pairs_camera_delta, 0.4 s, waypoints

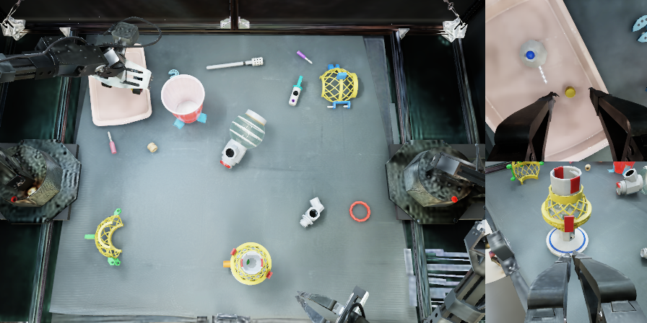R 117 272 781, -78 -41 46, 56 -80 23, 0. L -280 -193 992, 7 1 100, 97 24 -7, 33. Camera 934, 1 -27 -96

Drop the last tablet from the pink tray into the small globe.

R: position x=+0 y=+0 z=+0 | L: position x=-3 y=+4 z=+14 rotation rx=-0.4 ry=-0.4 rz=-0.1 grip=+1
